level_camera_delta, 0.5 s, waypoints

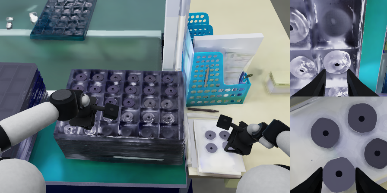R 293 882 498, -37 91 18, 45 0 89, 39. L -192 766 512, 3 100 9, -8 9 -99, 26. Camera 949, -1 77 64, 100 1 0

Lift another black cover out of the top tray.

R499510501501500500495 L499518500500500500501
